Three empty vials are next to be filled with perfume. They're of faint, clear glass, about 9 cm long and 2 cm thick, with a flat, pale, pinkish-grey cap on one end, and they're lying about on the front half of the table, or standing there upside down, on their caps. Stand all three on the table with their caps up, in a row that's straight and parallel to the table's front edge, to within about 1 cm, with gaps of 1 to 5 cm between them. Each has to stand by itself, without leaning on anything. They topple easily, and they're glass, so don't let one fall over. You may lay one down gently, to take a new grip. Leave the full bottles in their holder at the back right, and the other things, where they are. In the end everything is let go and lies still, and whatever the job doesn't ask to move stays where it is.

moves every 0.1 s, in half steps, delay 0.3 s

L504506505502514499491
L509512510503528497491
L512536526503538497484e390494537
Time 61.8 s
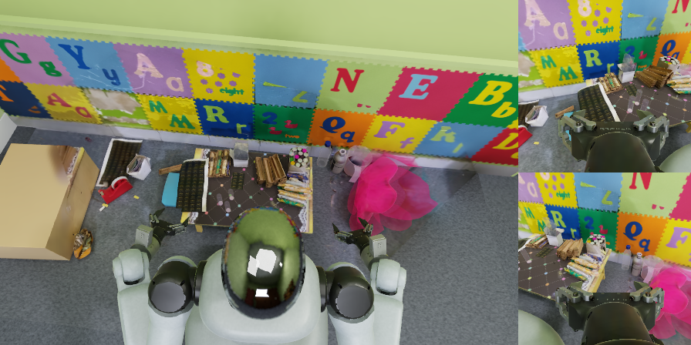C561 R585780360479558578596499527102e577740213 L427778362523554581596502471102e437748218

L522554539505544496489e380502560
L536576552503546495484
L541584561503544495489
L544586564503542495483
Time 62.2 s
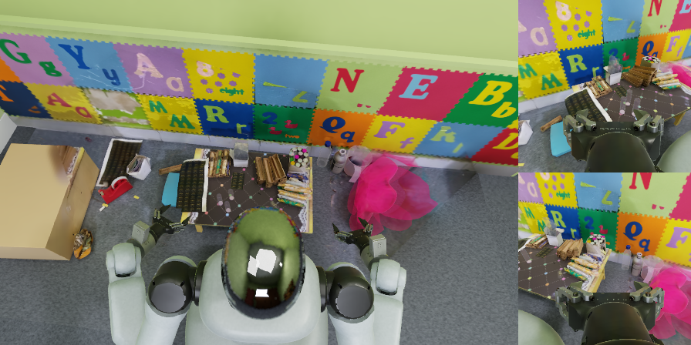C561 R585780360479558578596499527102e577740213 L430781365542551575587502450089e424748224

L544586564500542494488
L542578558500540494483
L537568554501538496489
L537554541501532496489
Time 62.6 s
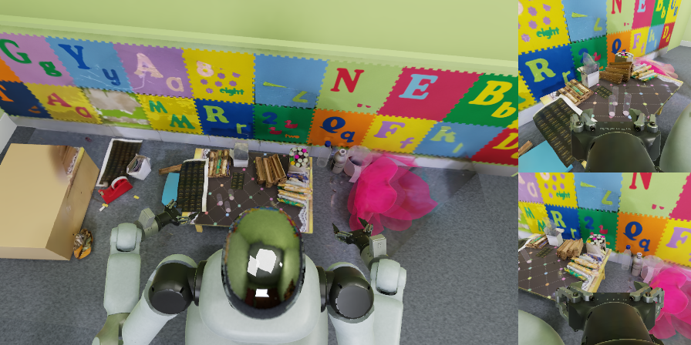C561 R585780360479558578596499527102e577740213 L439796377565547559566502425072e405753244

L533540534499526498494
L520524517499514498500
L503508510
hold
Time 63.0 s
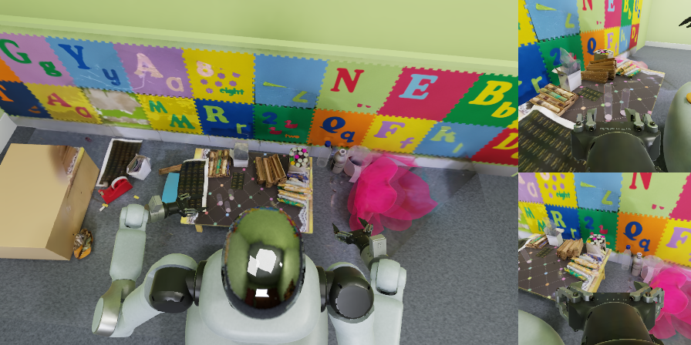C561 R585780360479558578596499527102e577740213 L448808385580544541545501411057e399759266

hold
hold
hold
L520512511
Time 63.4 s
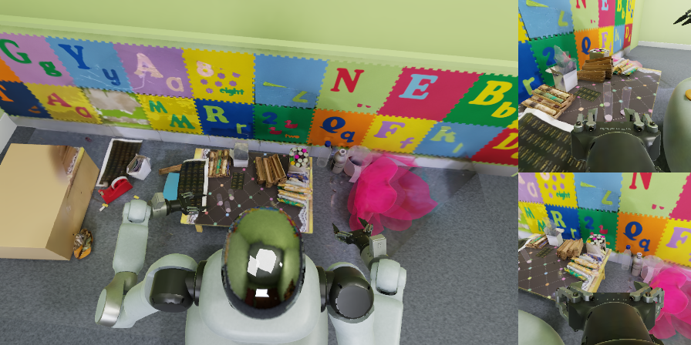C561 R585780360479558578596499527102e577740213 L449810387582544538542500409055e399760272

L538522522
L547526524500500500494
L542526523500498500494
L534520517500500500491
L526514511500500500493e502504514
L511506509500500500461e496498507
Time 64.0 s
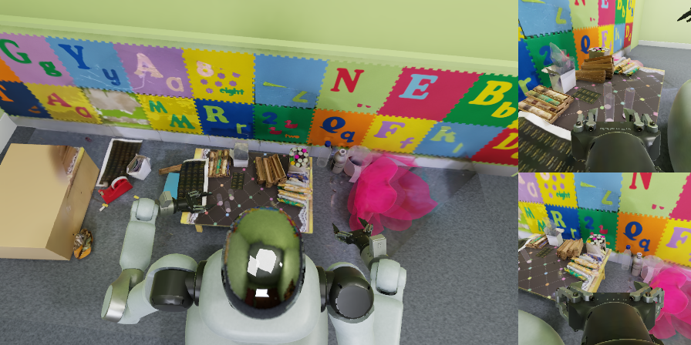C561 R585780360479558578596499527102e577740213 L456814391582544538542501409052e402763275

L504504501498500501463
L498502501500500500473
L498500501500500500489
L498500501500500500489
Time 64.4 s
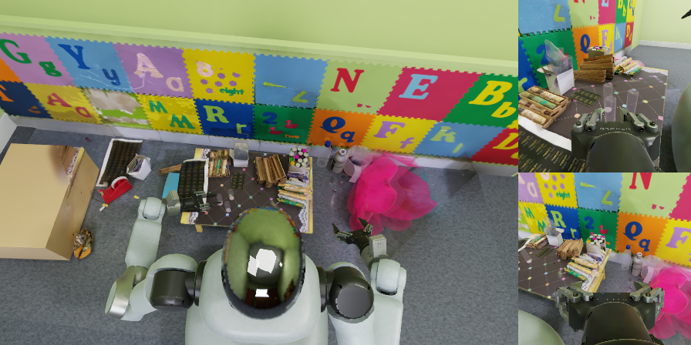C561 R585780360479558578596499527102e577740213 L460817393582543538542500409029e403764277

L500500500500500500489
L499480498499500502490
L499460498499502502490
L502434501499514511490
L506426500495526518490
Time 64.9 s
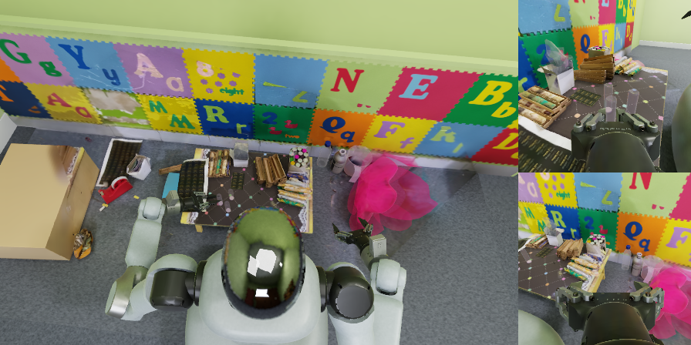C561 R585780360479558578596499527102e577740213 L460816393582544538542500409021e403763278

L514414504496536528490
L521418502496542535490e437432604
L532424501498546536490e445424618
L535438498499546538490
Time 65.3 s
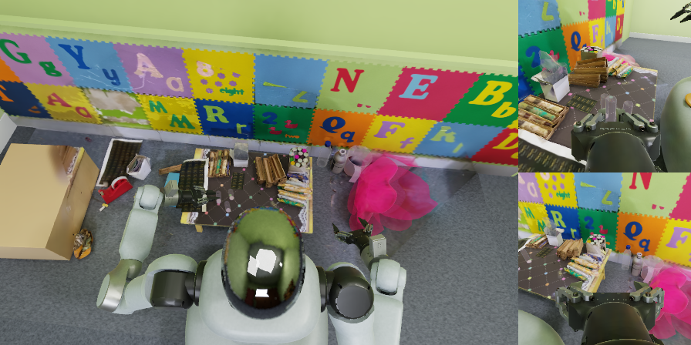C561 R585780360479558578596499527102e577740213 L460805392581553525531499405021e396758284

L543454496501546539490
L546458501505548538490e497428624
L552470499509548537490e494404623
L541482498510546541490
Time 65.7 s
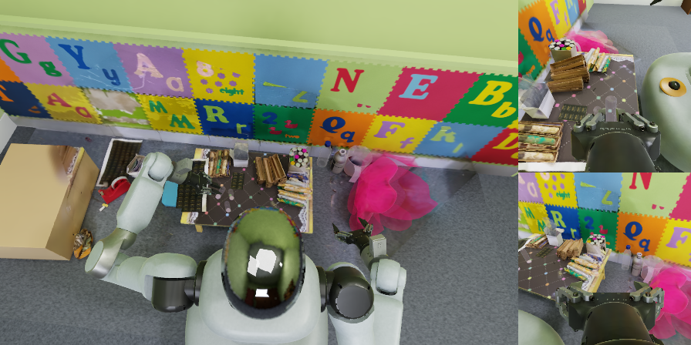C561 R585780360479558578596499527102e577740213 L465793391567574500500500400021e388745306

L546498493512548540490
L551504495515548537490
L550516494518548534490
L550522494520548534490
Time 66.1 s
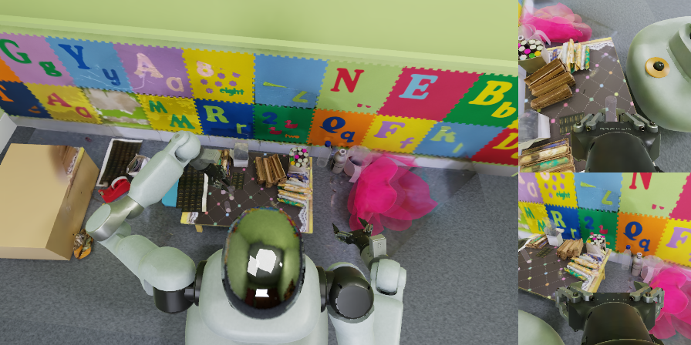C561 R585780360479558578596499527102e577740213 L474788391543589486468500405021e390730329

L553534491524548532490e561456572
L552540491526548530490
L549552490527548528490
L549558490528548525490
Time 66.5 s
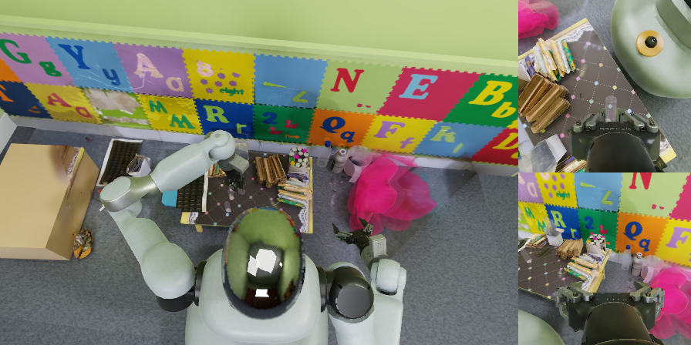C561 R585780360479558578596499527102e577740213 L484792390515598490439501420021e400719346

L549566488530548523490e565474545
L546570486531548520490e567468543
L531570491533546520490
L528574488532544516490
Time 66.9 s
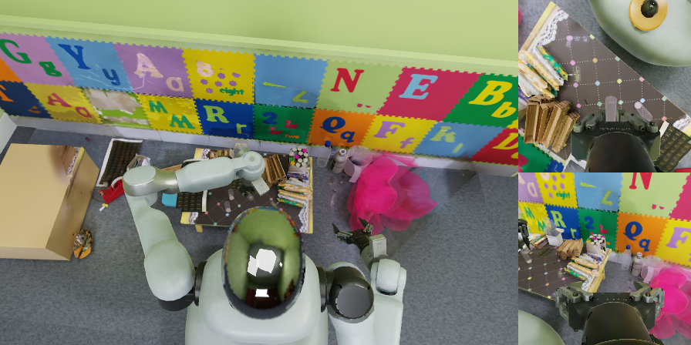C561 R585780360479558578596499527102e577740213 L494803390495599510417502445021e412717356

L521568486526538509490
L515562481519532507490e531512507
L507552488512516505490e524512505
L503546491503506503490
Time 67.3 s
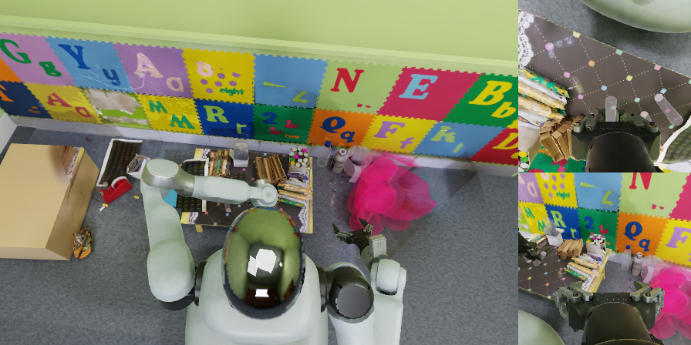C561 R585780360479558578596499527102e577740213 L500816391491593536404501473021e423715362

L502528499
L502510499
L504500499
hold
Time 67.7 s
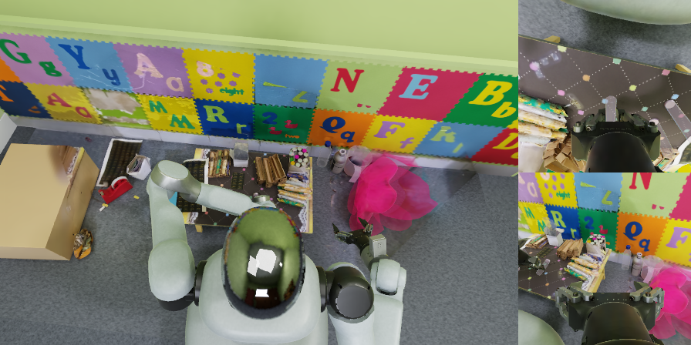C561 R585780360479558578596499527102e577740213 L501826389493590543401500483021e427718363

L504500499
L504500499
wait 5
L500504500
L500508500
L498508501
L498508501
L498506501
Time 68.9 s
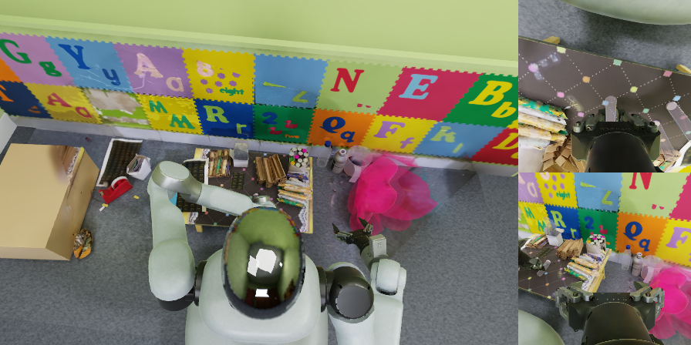C561 R585780360479558578596499527102e577740213 L502827389493590543401500483021e428718363

L496508501
L497508503
L496508501
L496506501e494512493
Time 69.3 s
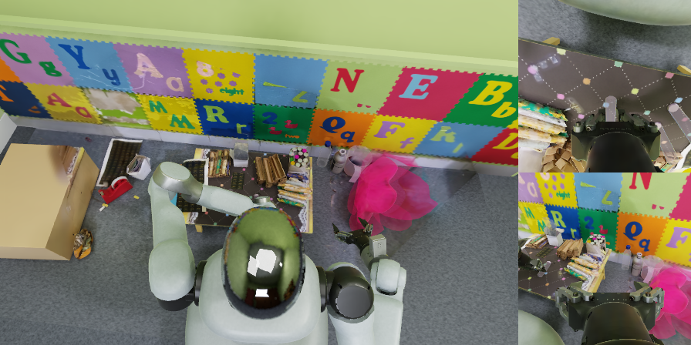C561 R585780360479558578596499527102e577740213 L502828389493590543401500484021e428719363

L496508501e494514493
L500500500500500500490
L500500500
hold
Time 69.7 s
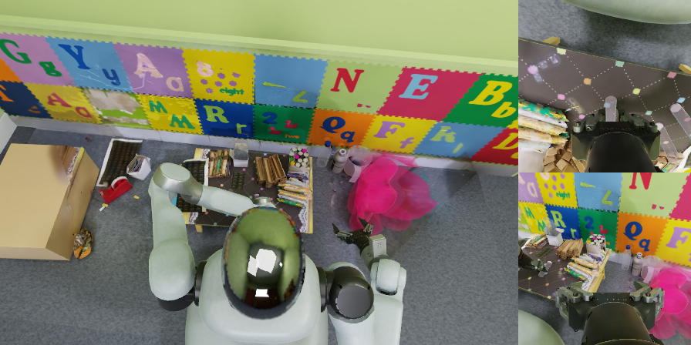C561 R585780360479558578596499527102e577740213 L503829389494590544401501484021e428720362

hold
L498500501500500500534
L498500501500500500534
L498500501500500500527
L498500501500500500510
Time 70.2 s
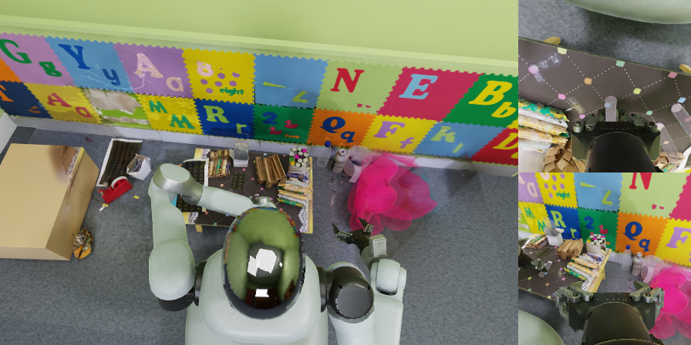C561 R585780360479558578596499527102e577740213 L503829389494590544401501484024e428721362

hold
hold
hold
hold
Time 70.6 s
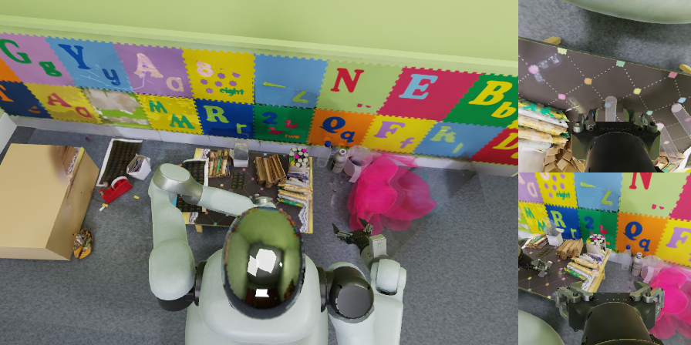C561 R585780360479558578596499527102e577740213 L503829389494590544401501484053e428721362

L501484496494500500500
L502468491489500499500
L504456501476498495500
L503458503462498492500
L499476534455498490500
L497500547449498490500
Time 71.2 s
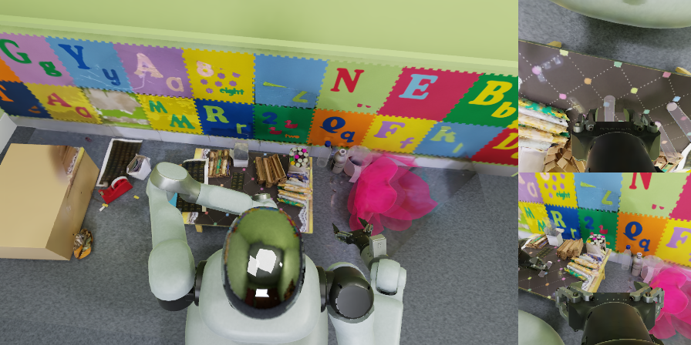C561 R585780360479558578596499527102e577740213 L502826387494593536401500485054e426719362

L489516555448494492500
L491522555450494492500
L493520540458494493500
L490514528465494496500
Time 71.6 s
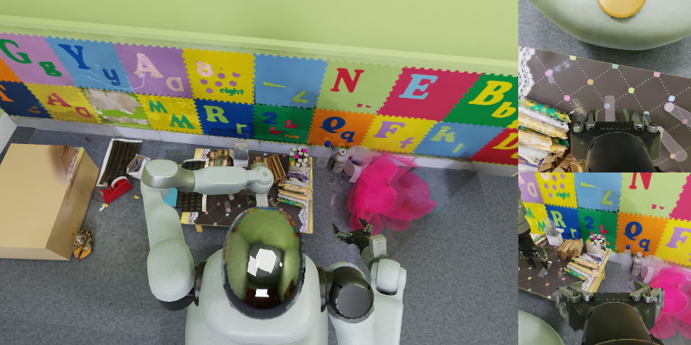C561 R585780360479558578596499527102e577740213 L503823389500600500401500487054e424716362

L496508516481496499500e536500510
L496506514496496501500e516494506
L497502505
hold
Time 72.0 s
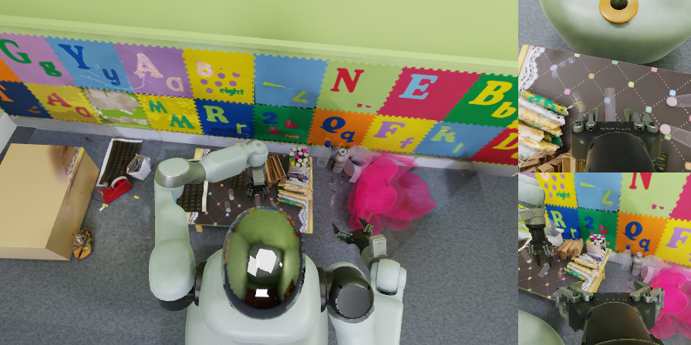C561 R585780360479558578596499527102e577740213 L502825394505596472401501485054e432718364

hold
L499506504
L498514507
L499516502500498500491
L499516498498498501490
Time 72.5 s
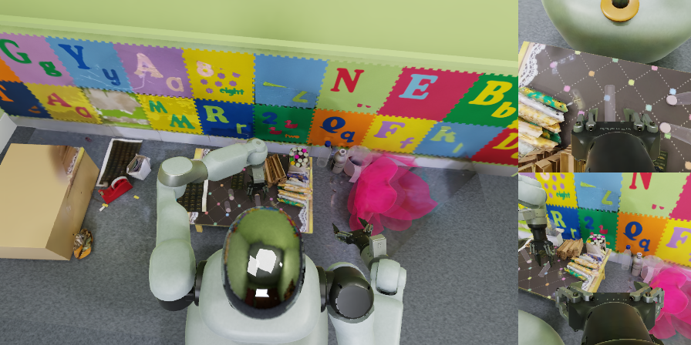C561 R585780360479558578596499527102e577740213 L502826395505596471401500484054e434718365

L499510498500500500460e507494504
L499506498500500500462e505492503
L498500501500500500473
L502498499500500500488
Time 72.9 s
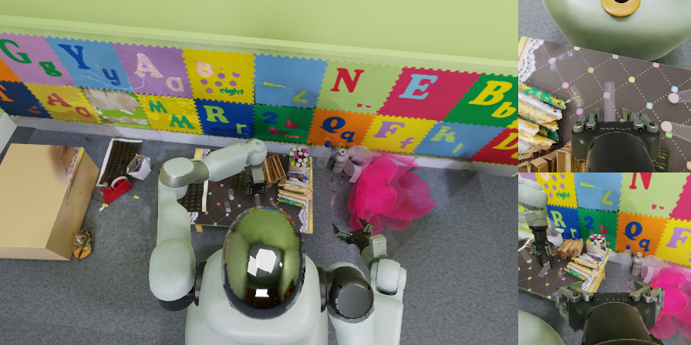C561 R585780360479558578596499527102e577740213 L501829396505596471401500483042e435719365

L502498499500500500488
L502500499500500500488
L501488498507504502490
L501476498515508502490
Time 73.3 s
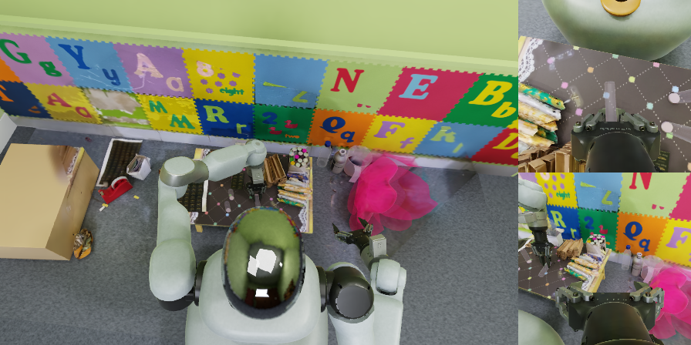C561 R585780360479558578596499527102e577740213 L501829396505596471401501483021e435718365

L501468498530516502490
L498468494538522503490
L505468480544528502490
L504470478548528500490
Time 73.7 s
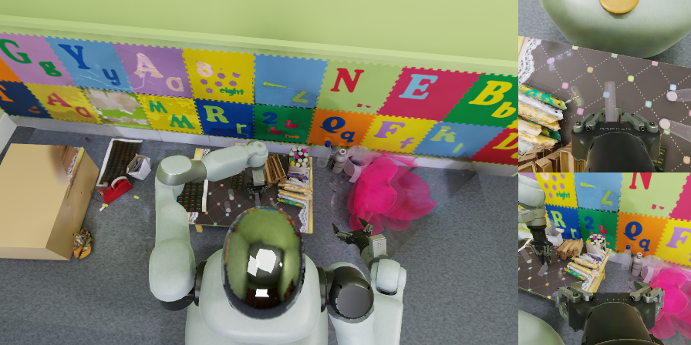C561 R585780360479558578596499527102e577740213 L501826397503598480401500486021e432715365

L502474470547530497490
L502476470548530494490
L497478470548528494490
L498480465548528492490e447516470
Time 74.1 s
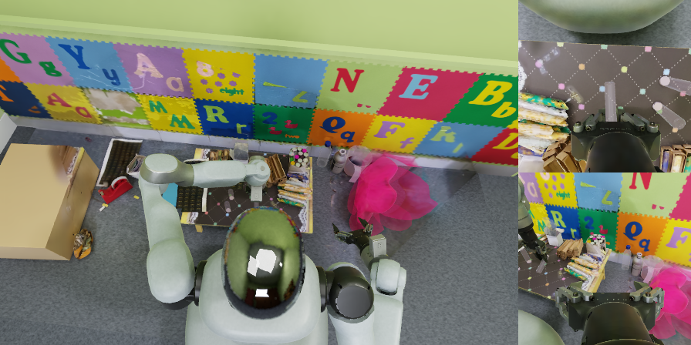C561 R585780360479558578596499527102e577740213 L500820397500599514400500503021e421709363

L498484465547528488490e446524464
L494492458542526486490
L493494460542528486490
L490496465543526483490
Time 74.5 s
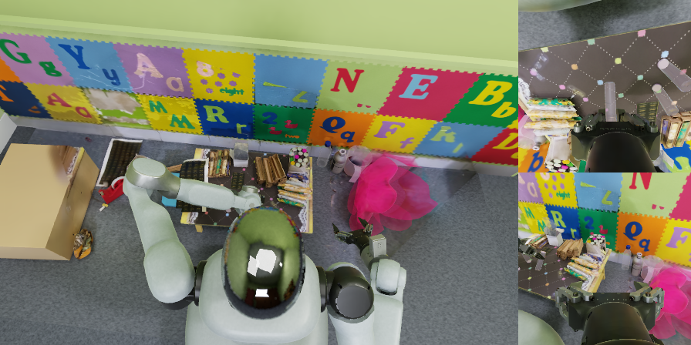C561 R585780360479558578596499527102e577740213 L500815396512586550403500523021e412709358

L488506468542526481490
L487512470540524480490
L482518480536520481490e454562436
L483522486532518482490e456568428
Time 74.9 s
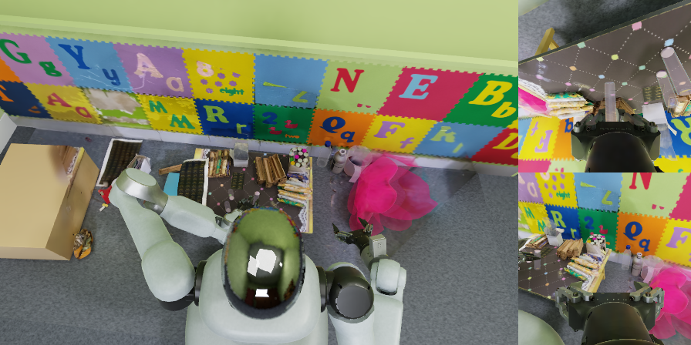C561 R585780360479558578596499527102e577740213 L500811392534560572409501542021e403714351

L480530495521510487490
L487534500514506492490
L493520504508504498490e492528473
L498512501e489516476
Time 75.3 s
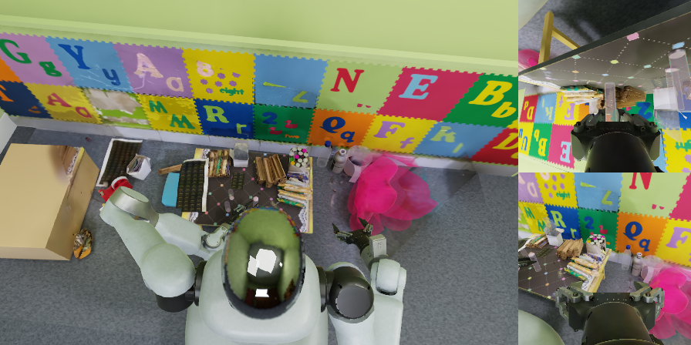C561 R585780360479558578596499527102e577740213 L499812388553534577417501556021e396724341

L495500506
hold
hold
hold
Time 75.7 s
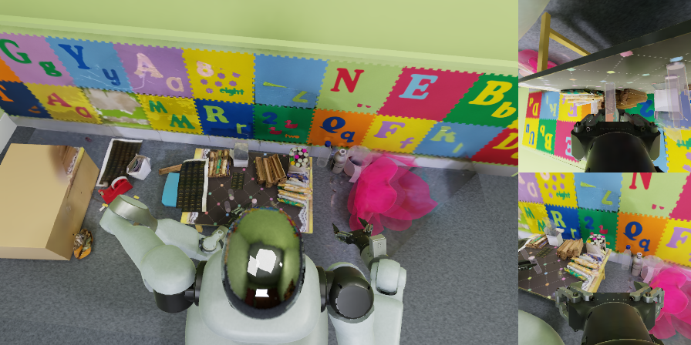C561 R585780360479558578596499527102e577740213 L498815388556530577419500559021e395729337

L498504501
L498506501
L500506500e485518469
L502506499e482524461
L496506501
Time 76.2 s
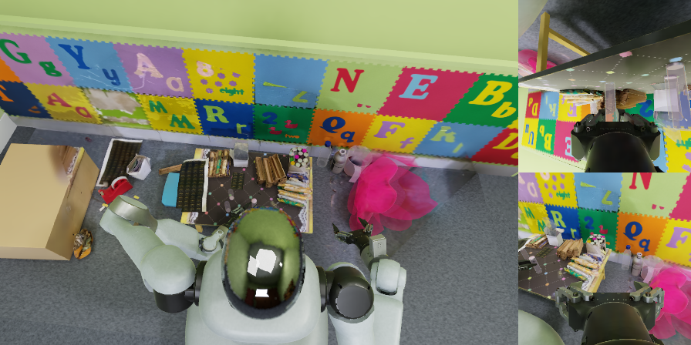C561 R585780360479558578596499527102e577740213 L498816388556530578419500558021e394729336

L498506501
L500506500e491516476
L500506500e489518470
L496506501
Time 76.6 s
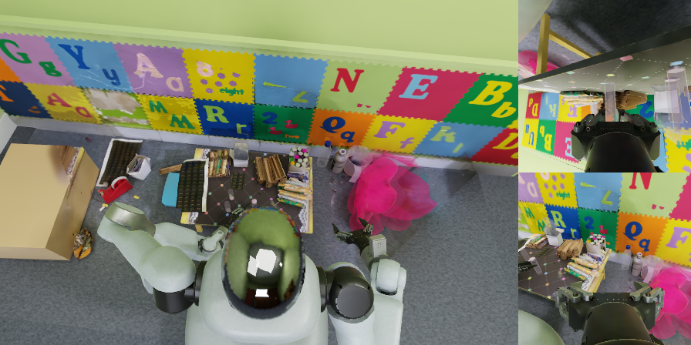C561 R585780360479558578596499527102e577740213 L498817388556530578419500558021e392732331

L496508501
L498510501
L500500500
L500500500500500500490
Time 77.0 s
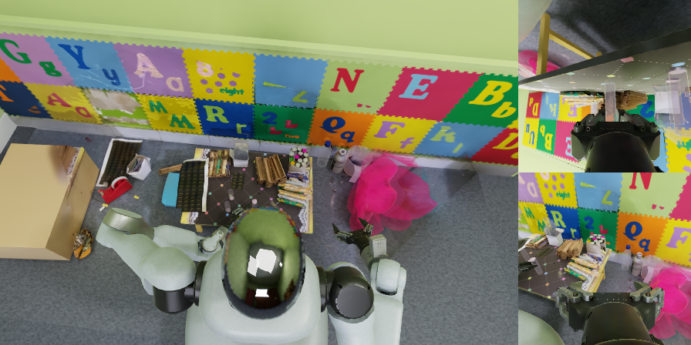C561 R585780360479558578596499527102e577740213 L498817388556529578419500559021e391734328

hold
hold
hold
hold
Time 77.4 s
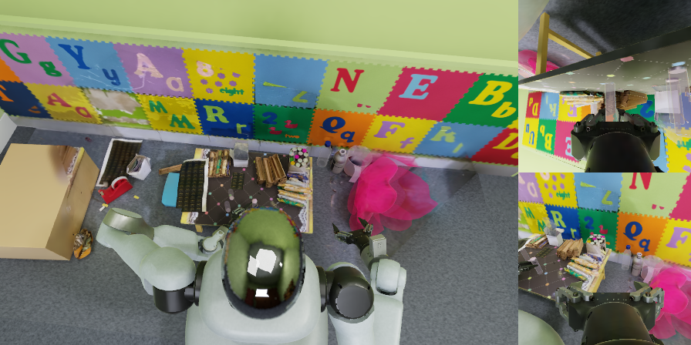C561 R585780360479558578596499527102e577740213 L498817389556529578419500558021e391734328

L501500498500500500533
L501500498500500500533
L500500500500500500528
L500500500500500500510
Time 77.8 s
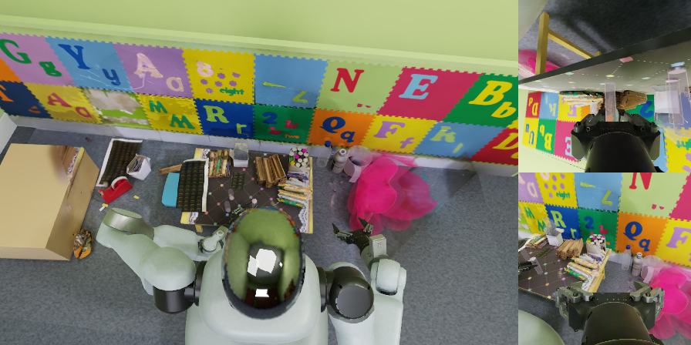C561 R585780360479558578596499527102e577740213 L498817389556529578419500558024e391734328

hold
hold
hold
hold
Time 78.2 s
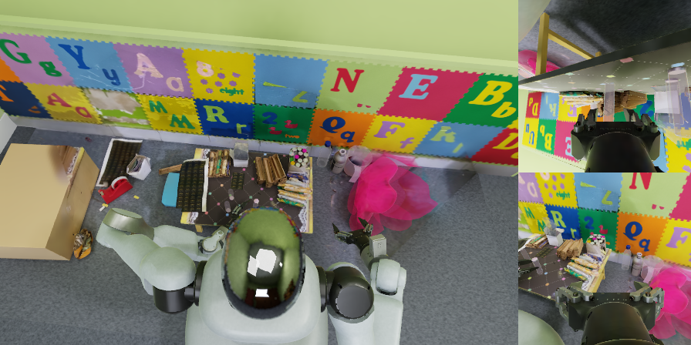C561 R585780360479558578596499527102e577740213 L498817389556529578419500558053e391734328

L492496488
L482490476
L467482460
L459474452496496501500e452480435
L441462449492492502500e439466420
L431446449490488503500
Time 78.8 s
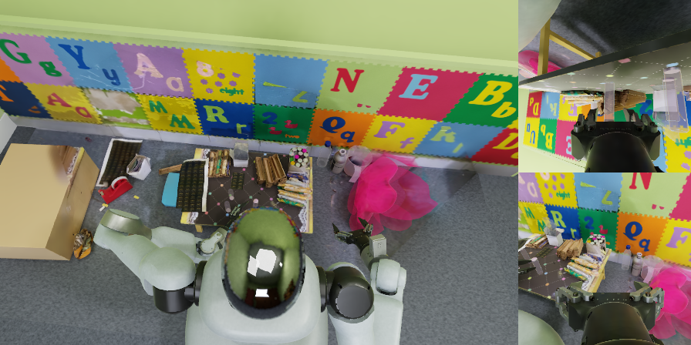C561 R585780360479558578596499527102e577740213 L496816386556529578419499559053e388733325

L430452462491488505500
L437466469490488503500
L437476477492486502500e467456443
L463486486496492501500e480478460
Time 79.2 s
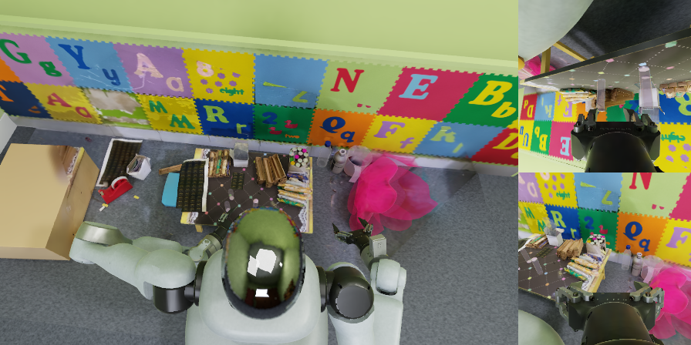C561 R585780360479558578596499527102e577740213 L483809376550534579416499554053e378725313

L468500491494492502500
L463508496493490504500
L459512495493490504500
L469510494494492502500
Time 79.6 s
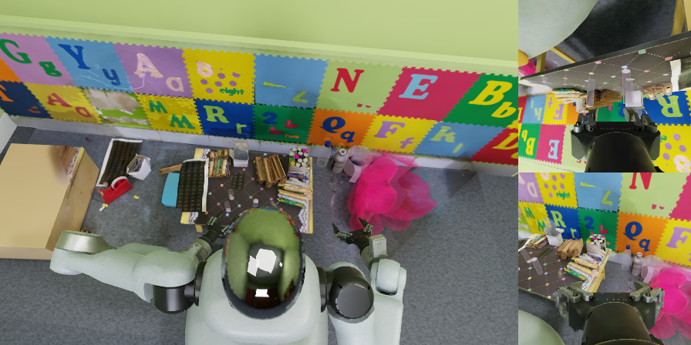C561 R585780360479558578596499527102e577740213 L473805372544539581412500547053e373718304

L480506495496496501500
L490508501496496501500
L493512506494494502500
L497510509496494501500e503514495
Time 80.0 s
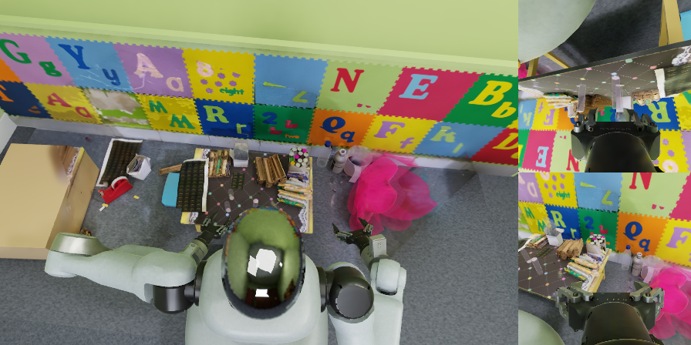C561 R585780360479558578596499527102e577740213 L466807371538543582409500542053e371716302

L499506511498496501500e502512493
L498510507496496501500
L497510509497496503500
L497508509
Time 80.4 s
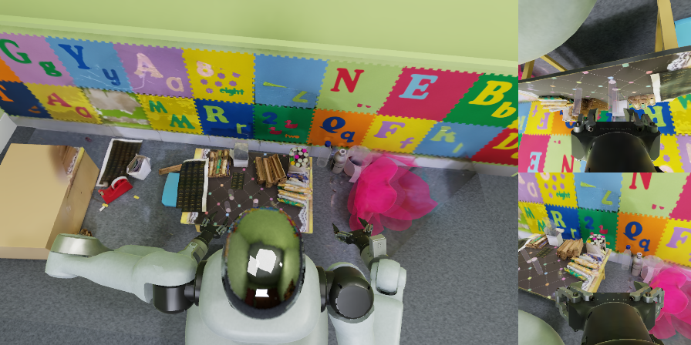C561 R585780360479558578596499527102e577740213 L465810372534546582408501538053e372716301

L498506509498496501500
L498504507
L501498504
L501498504
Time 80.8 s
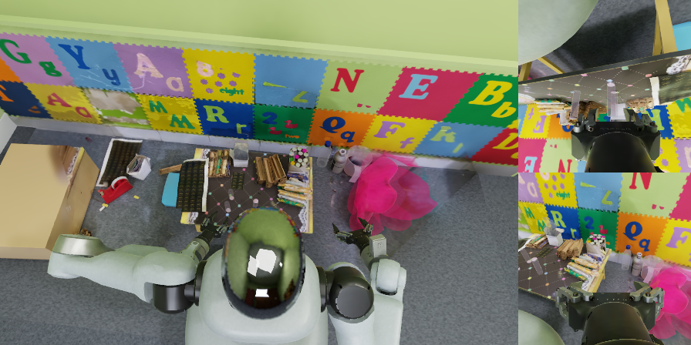C561 R585780360479558578596499527102e577740213 L464812373532549581407500536053e372718302

L501498504
L501498502
hold
hold
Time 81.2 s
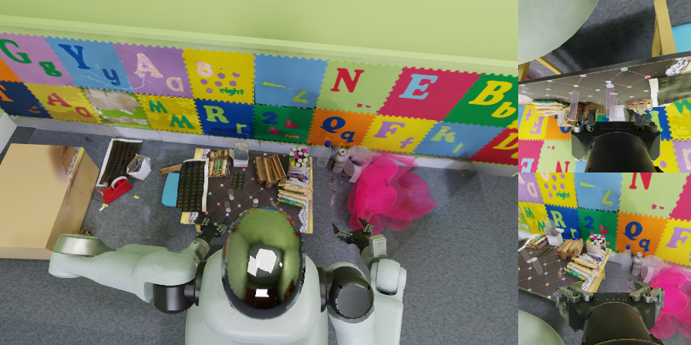C561 R585780360479558578596499527102e577740213 L464812373531549581406501535053e372718302

L508510521
L516522541
L517526551502500499496
L512526549
L509522539501500502492
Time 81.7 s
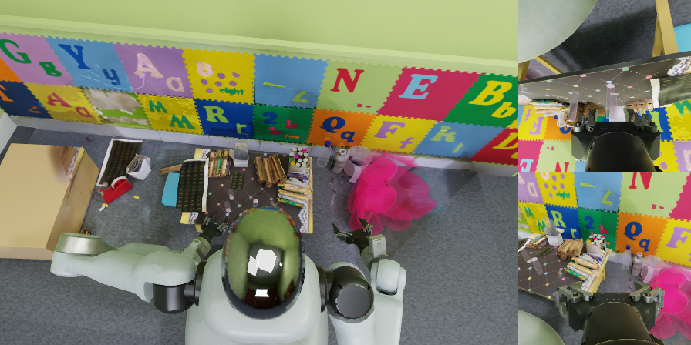C561 R585780360479558578596499527102e577740213 L465813375531549581406501535053e373720304

L507516531501500502493
L503508516502500499460e503512497
L500504506502500499463e500506492
L497506497498500501474
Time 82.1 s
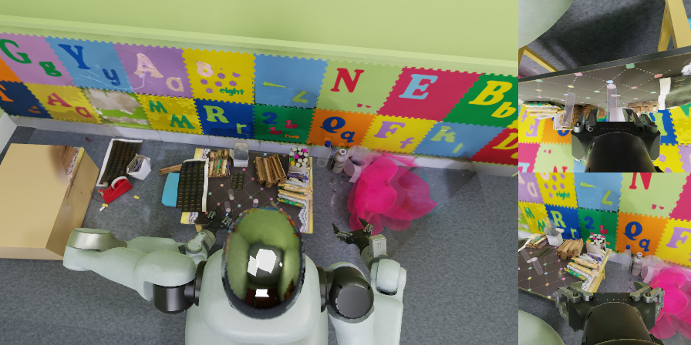C561 R585780360479558578596499527102e577740213 L468818384531549581406501535048e376725308

L495504497499500502489
L495504497499500502489
L495504497500500500489
L495492497490494503490
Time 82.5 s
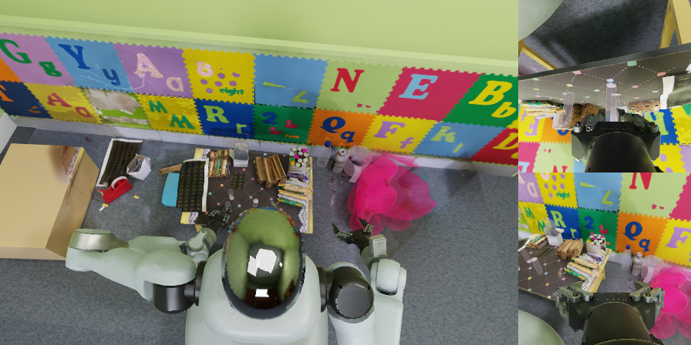C561 R585780360479558578596499527102e577740213 L469818386531548582406501535021e377726308

L495480497483490507490
L498470499471482508490
L501464504465474508490
L507456508462470505490
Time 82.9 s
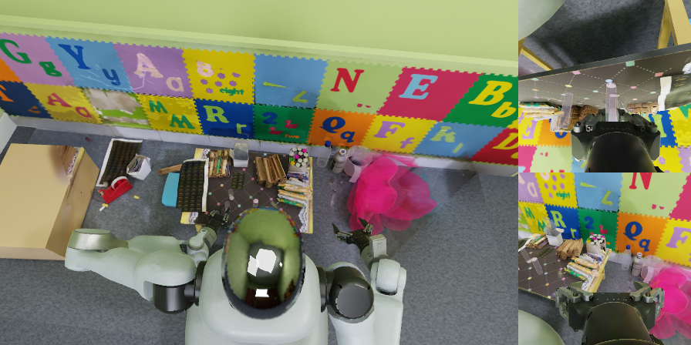C561 R585780360479558578596499527102e577740213 L468818385528553580405500533021e377725309

L509456510457470502490
L502458514456470500490
L500458521458470500490e530512552
L494468521458468498490e529508550
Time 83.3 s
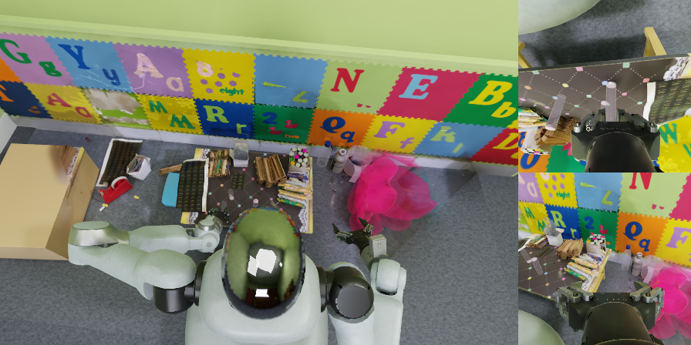C561 R585780360479558578596499527102e577740213 L465815382508577563401500512021e378724314

L488474524457466494490
L483480526456464492490
L481484527455464490490
L480494523457464488490e516470541
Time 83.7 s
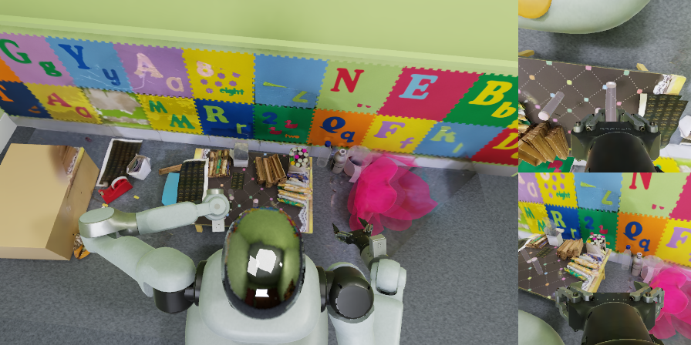C561 R585780360479558578596499527102e577740213 L464810381497595532401501490021e383725324

L477500521458464485490e511466536
L474512518458464483490
L477522515456464479490
L481536514460466478490
